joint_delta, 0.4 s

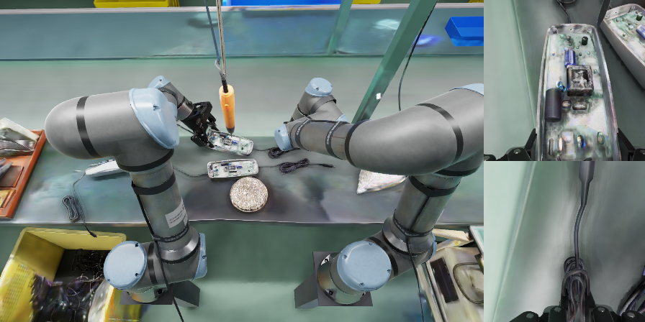R joints -66 -107 -121 -41 104 95, 478 -165 29, -9 23 -97, -95 -33 1, 18. L joints -80 -114 -112 -61 59 120, 516 121 33, -15 -55 -82, -96 27 0, 71. Camera -139 -12 983, 50 2 -86, 1 -100 -2

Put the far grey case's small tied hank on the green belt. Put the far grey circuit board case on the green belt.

R461369721409500498482 L498406653493480403459
